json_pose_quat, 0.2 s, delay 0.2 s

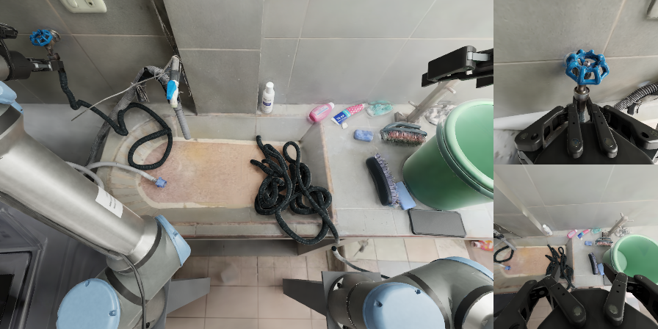R 376 -346 610, 46 0 -89, -1 -100 -1, 88. L 677 622 361, 75 -15 -65, -14 -99 6, 22. Camera 71 1 921, 42 0 -91, 1 -100 0
{"right": {"position": [0.376, -0.346, 0.610], "rotation": [0.002, -0.972, 0.005, -0.236], "gripper": 0.088}, "left": {"position": [0.677, 0.622, 0.361], "rotation": [0.058, 0.907, -0.053, 0.415], "gripper": 0.022}}

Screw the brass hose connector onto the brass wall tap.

{"left": {"position": [0.677, 0.622, 0.360], "rotation": [0.009, 0.909, -0.011, 0.416], "gripper": 0.000}}
